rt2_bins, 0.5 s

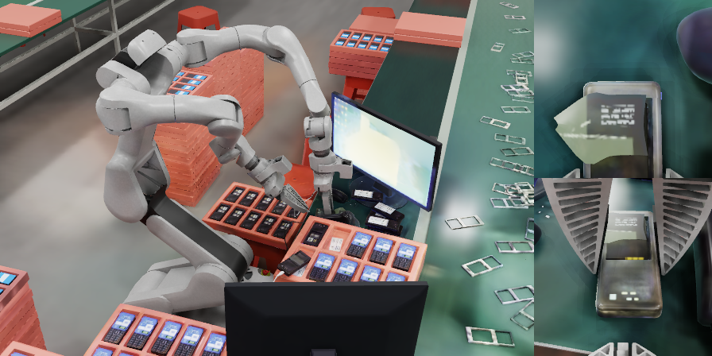R 457 173 19, 72 11 -68, 16 -99 1, 7. L 547 183 20, 16 2 -99, 15 -99 1, 45. Camera 884 -1409 1266, -28 78 -56, 94 34 0

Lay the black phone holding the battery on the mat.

0 140 128 128 128 128 128 255 128 128 128 128 128 128 175
